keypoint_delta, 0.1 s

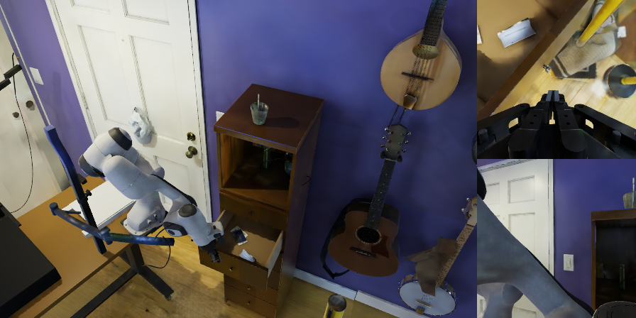R -98 1349 923, 32 95 -2, 22 -9 -97, 1. Camera 858, 0 64 77, 100 1 0

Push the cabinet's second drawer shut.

R491528497504496516506498526
